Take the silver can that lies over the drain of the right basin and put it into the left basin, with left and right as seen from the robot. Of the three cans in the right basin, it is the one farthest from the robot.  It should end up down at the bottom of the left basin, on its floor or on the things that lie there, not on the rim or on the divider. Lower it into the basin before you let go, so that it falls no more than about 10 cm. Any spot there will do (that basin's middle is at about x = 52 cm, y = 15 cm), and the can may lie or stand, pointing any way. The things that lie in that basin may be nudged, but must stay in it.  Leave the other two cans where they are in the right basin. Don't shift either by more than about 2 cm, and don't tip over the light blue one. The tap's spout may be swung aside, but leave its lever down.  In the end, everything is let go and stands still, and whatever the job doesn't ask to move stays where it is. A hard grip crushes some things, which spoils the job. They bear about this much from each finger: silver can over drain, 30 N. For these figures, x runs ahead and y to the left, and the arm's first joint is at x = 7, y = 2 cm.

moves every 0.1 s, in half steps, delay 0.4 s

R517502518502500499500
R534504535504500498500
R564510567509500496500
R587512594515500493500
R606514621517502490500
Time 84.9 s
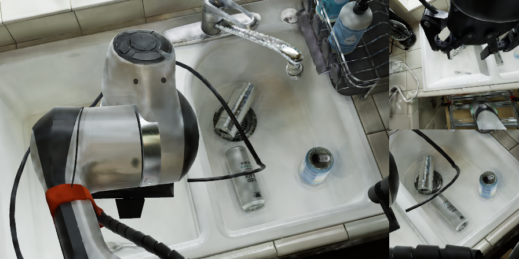C569 R468706300480595477403478494088e511626200

R616514634521502488500
R621514643522500486500
R624514646522500486500
R624514646522500486500
R626514645522500486500
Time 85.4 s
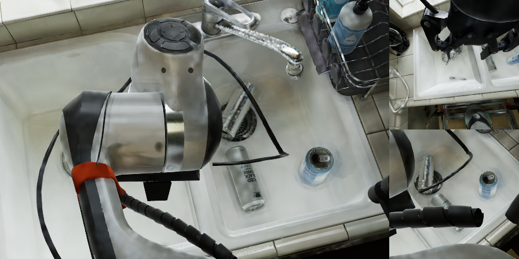C569 R480708312483597485402482494088e510625205

R630512640521500484500
R631510636519500485500
R625506623516500486500
R617502611515498489500
R602500594509498491500
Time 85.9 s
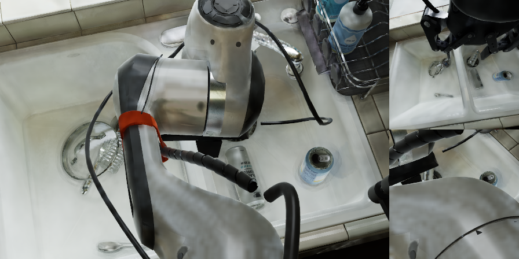C569 R502712336490600500401490494088e508622218

R591498579506498493500
R577496568502498495500
R567494564
R559494561
R554494561
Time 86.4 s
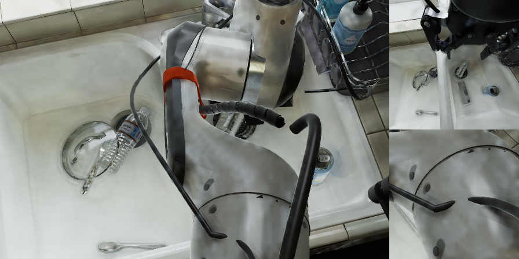C569 R523714354496599509400496495088e507621232

R550494556
R547494555
R534494541
R522492529
R513492518
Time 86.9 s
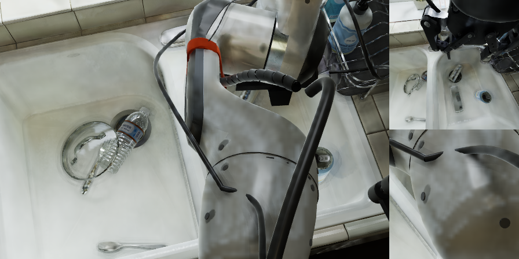C569 R533714363498599510400499495088e508622241

R508490514
R509490509
R509490509
R509492509
R508494507
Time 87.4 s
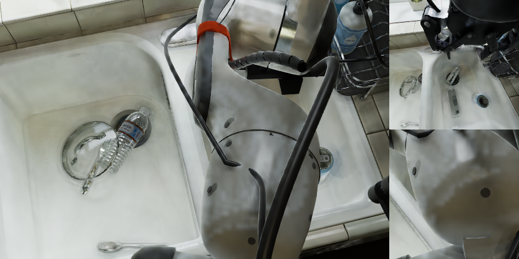C569 R538714367499599510400499495088e508624247

R504498505
hold
hold
hold
hold
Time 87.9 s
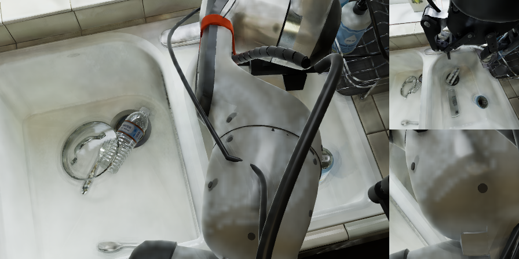C569 R538713369498599510400498494088e508624248

R486508480502504504500
R474516463501510506500
R463548442501522513500
R455578426502534519500
R454618424505548524500
R457646425507558530500
R464666440506566532500
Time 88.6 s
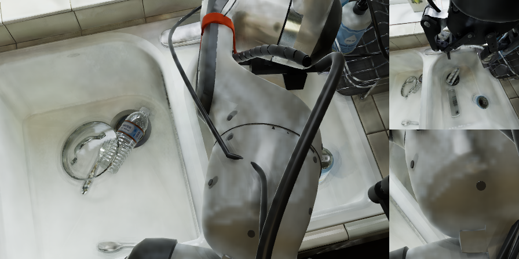C569 R538714368496600509400497495088e508624248

R472674453504568533500
R479672479502564528500
R487668500502558523500
R490648518501540513500
R493630528500524504500
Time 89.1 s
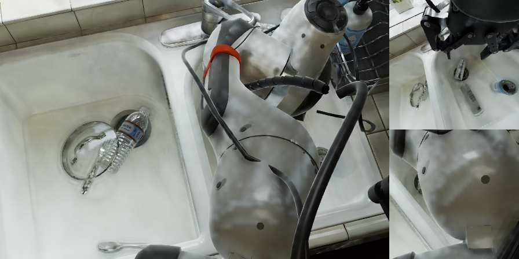C569 R531736359481597514405478522088e508624248

R494602531499512498500
R494578536501506497500
R499548527
R503526516
R506510504
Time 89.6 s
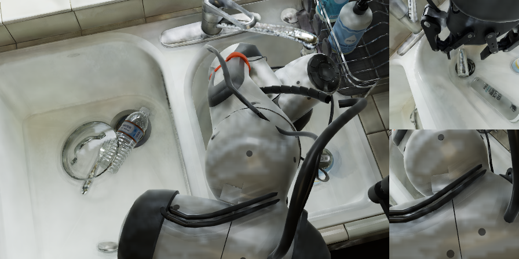C569 R528764360472594521419465547088e508629263

R504502500
R503500497
R499502494
R498502492
R498502490
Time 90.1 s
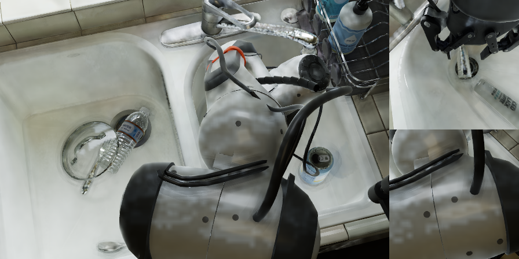C569 R528772365472594521419465548088e507634272

R499502489
R499500489
R498498492
R497496495
R497494497
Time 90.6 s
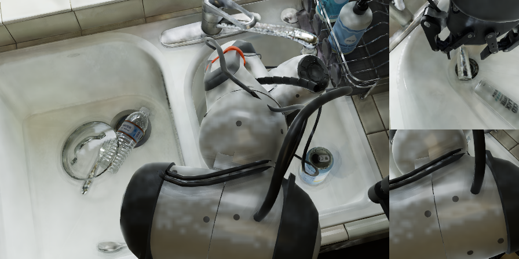C569 R528772365473594522419466548088e507634272

R497492499
R497492499
R499494498
hold
hold
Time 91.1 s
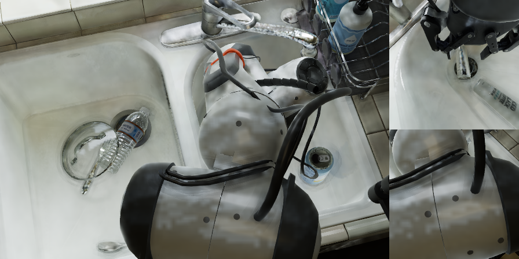C569 R528773364474594522419466549088e507634272

hold
hold
hold
R501530511499498498500
R501558522499494498500
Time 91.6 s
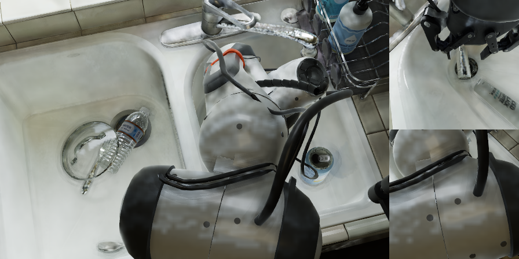C569 R528772364473594522420466549088e507634271

R503560521501494497500
R505580535501492497500
R506586546503492497500
R506586552503490497500
R505578550503492497500
R506568546503494497500
R505558544503494497500
R505550540503494497500
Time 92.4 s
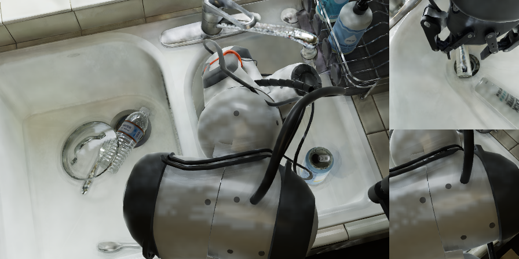C569 R526780365473594521419466547088e507638277

R504544538
R505540535
R506538532
R505536531
R504536529
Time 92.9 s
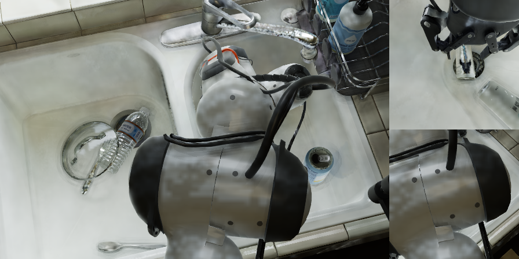C569 R526789369474594521417467546088e507644284

R505534526
R505530524504496498467
R506524523504498498467
R507520521502498499470
R507518519502496499479
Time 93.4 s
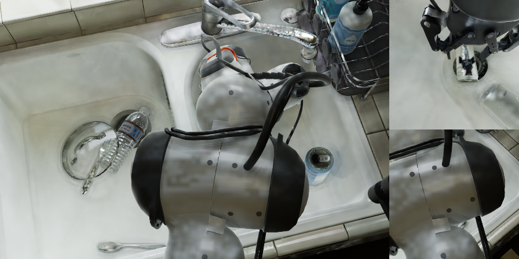C569 R525793371474594521417467546088e507647287

R507518519502496499488
R506518517
R504518514
R502514510
R500510504
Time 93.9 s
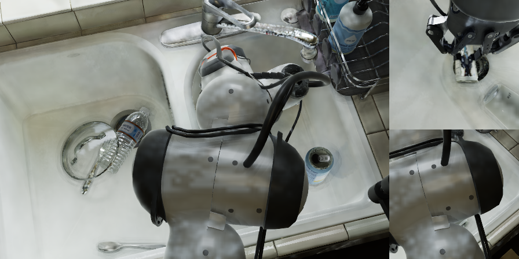C569 R526794372474594521417467546056e508648288

R501506502
R499502498
hold
R498498496
R498496496
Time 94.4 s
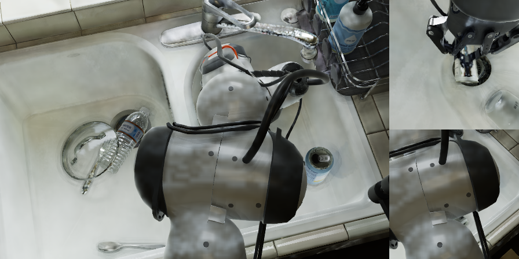C569 R526796375474594522417467544055e508650290

R498496496
R498496496
R498496496
R498496496
R497496497
R497496497
R497496497
R497496497
R497496497
R497496497
R497496497
R498496496
R493482494
R489468494
R483446488
R480430481
R485424467
R494424454
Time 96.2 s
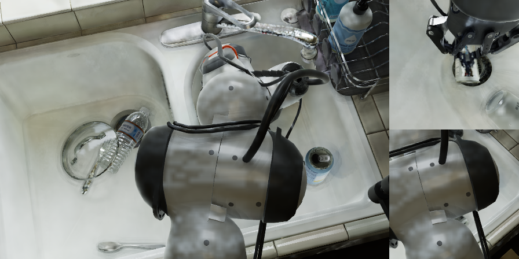C569 R526796375474594522417467544055e508650290

R508428437
R521434422495504498500
R528430421495504498500
R529426423497504497500
R520408434496504495500
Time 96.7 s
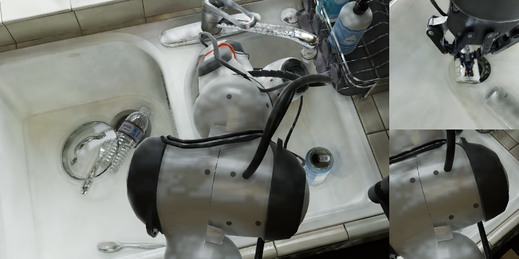C569 R524786372473593523416465542055e507643283

R514392439495502494500
R500376447494502492500
R489364452494500492500
R476376458496502491500
R473390464496502491500
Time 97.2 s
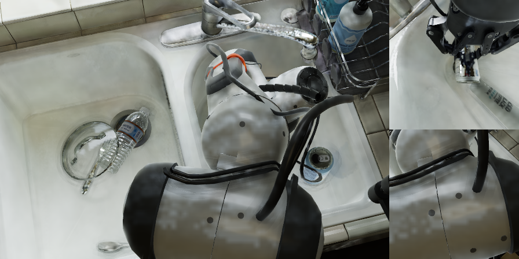C569 R529773361474594522416467542055e508633270

R479430472497504493500
R487462482497504495500
R498486490498506496500
R505500496497506497500
R506502499497506497500
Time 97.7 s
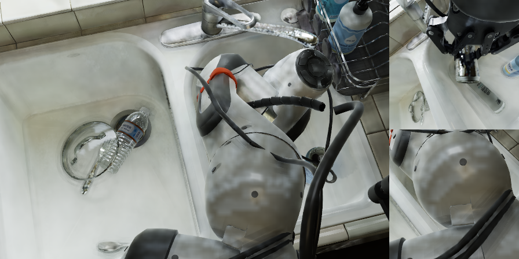C569 R527752354478596519413472540055e508624250

R508500503498506496500
R506498504
R503498505
R503496505
R503496507
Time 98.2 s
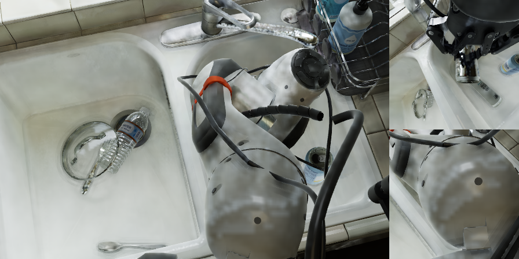C569 R525749352479596519413473541055e508623245

R503496507
R503496507
R503498507
R503498505
hold
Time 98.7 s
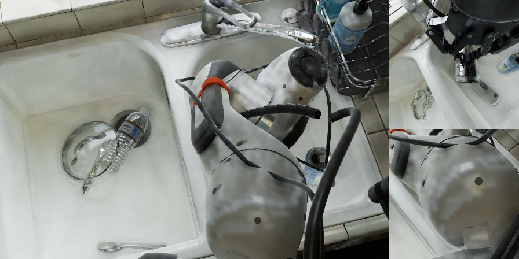C569 R526749352480596518413474543055e508623245

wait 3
R487482495499498498500
R473462488497496495500
R439442477496496491500
R407428466494494492500
R367438449491494491500
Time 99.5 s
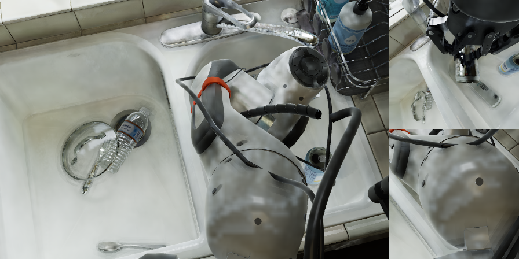C569 R526749352480596519413474543055e508623244

R346452437490494487500
R333480429489492485500
R331502428487492482500
R338526429487492482500
R346544432486494480500
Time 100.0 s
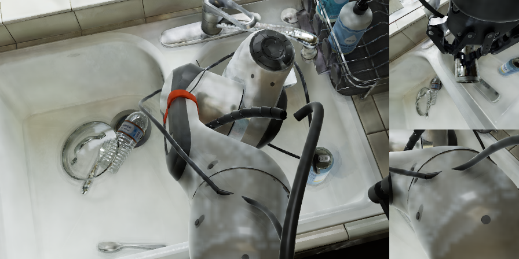C569 R513739352487598517410481540055e506622236

R365566432486494480500
R380582436486494480500
R410606438487496482500
R431622441488496483500
R458648442489496485500
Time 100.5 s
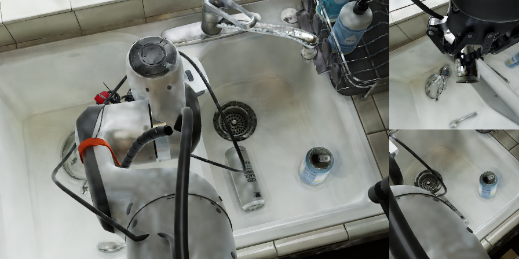C569 R479739342497599512407493535055e502621231

R477666440489494485500
R495678441490494487500
R504684441490496487500
R510676449492498493500
R511668457492500497500
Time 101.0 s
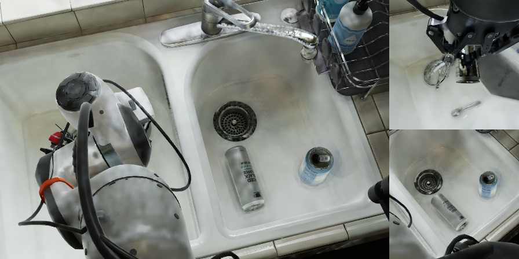C569 R463757332509599507405506531055e496623240

R510646469494502501500
R510628478
R504602489
R499584498
R497568503
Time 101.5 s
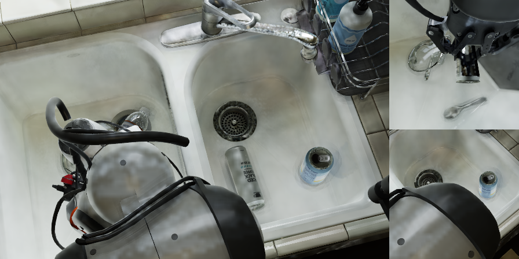C569 R464786322516599505405514528055e491629262

R497558503
R500542504
R501530502
R501518502
R503512501
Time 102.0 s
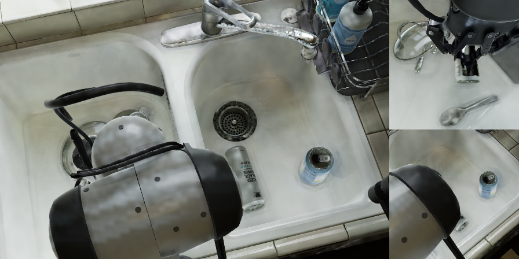C569 R465802320515599503405514528055e487638275

R503510501
R504510498
R504510498
R501508497
R500506500
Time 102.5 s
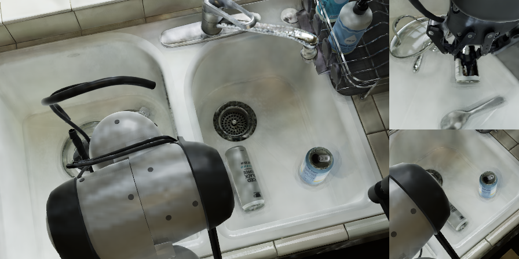C569 R464805320515599503405514529055e485641278

hold
hold
hold
hold
hold
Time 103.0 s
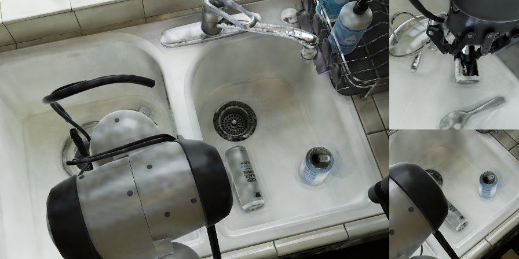C569 R465807320515599503405514529055e485641279

R499498498500500500524
R499498498500500500524
R500498500500500500521
R502498499500500500512
hold
hold
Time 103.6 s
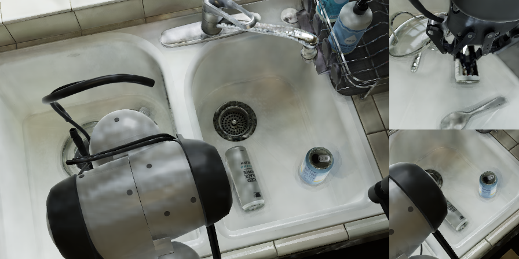C569 R465807320515599503405514529062e485642279

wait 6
R497468499
R495440498
R493396494
R497362488
R503338483
R510326478497496495500
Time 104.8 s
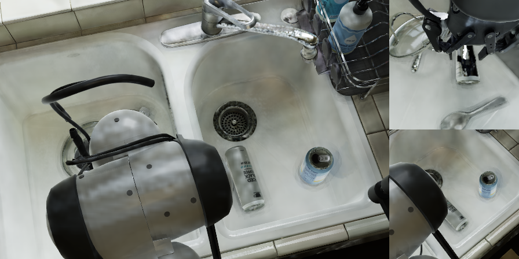C569 R464806321515599503405513529078e485640278

R512342473497494495500
R514362469496494495500
R516410468497496497500
R515452471495496498500
R514482474493496499500
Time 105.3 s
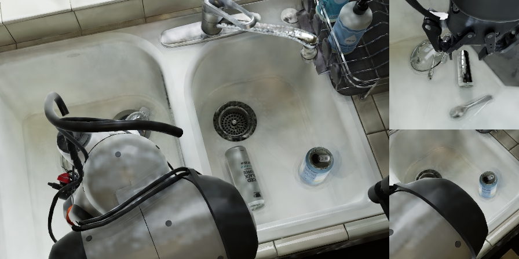C569 R460783323514599504406512531078e491629262

R511498475490496498500
R508500479490496498500
R507500481493496499500
R505498487496496500500
R505496491
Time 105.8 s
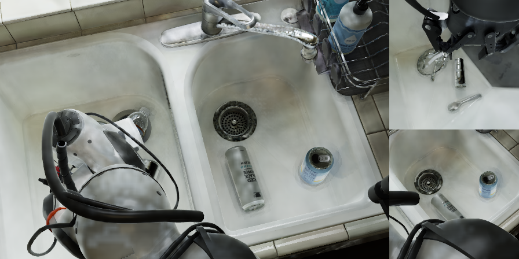C569 R461769322515599506406512531078e494623246

R505496496
R502496499
hold
hold
hold
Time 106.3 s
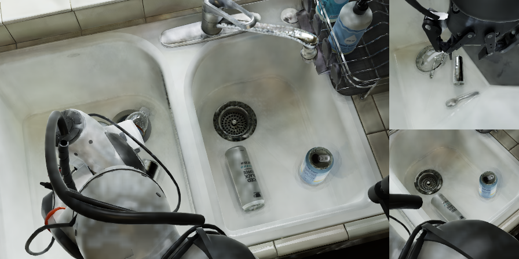C569 R462770320515599503405514528078e494623245

hold
hold
hold
hold
hold
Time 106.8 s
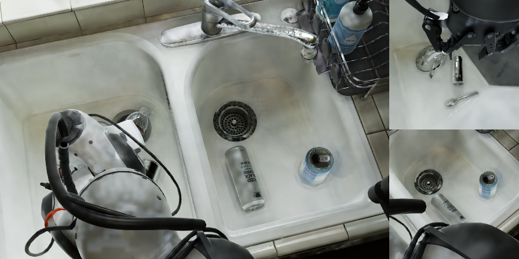C569 R462769320515599503405514528078e494623244

hold
hold
hold
hold
hold
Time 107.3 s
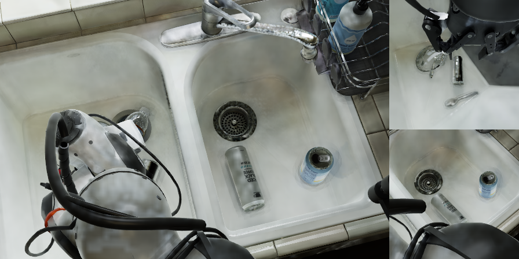C569 R462769320515599503405514528078e494623244

hold
hold
hold
hold
hold
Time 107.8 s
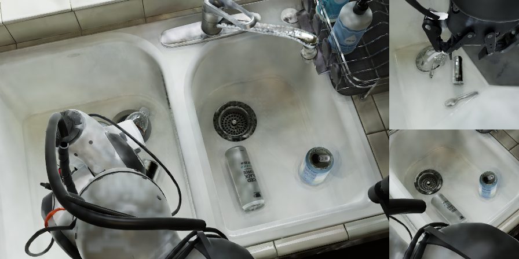C569 R462769320515599503405514528078e494623244

done
